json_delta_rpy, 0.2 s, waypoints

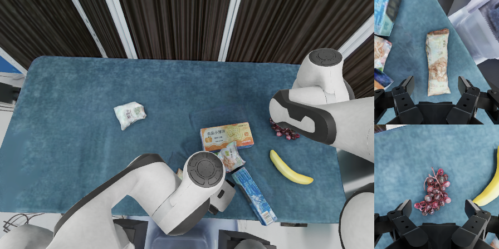R 501 -376 136, -4 -22 -98, -98 18 0, 85. L 217 -43 140, -1 0 -100, -86 51 1, 70. Camera 145 -21 868, 37 5 -93, 11 -99 -1

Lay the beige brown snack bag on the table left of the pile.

{"right": {"position": {"x": 0.2, "y": 0.0, "z": -0.1}}, "left": {"position": {"x": -3.4, "y": 3.4, "z": -45.6}, "rotation": {"roll": -0.2, "pitch": 0.1, "yaw": 1.9}}}
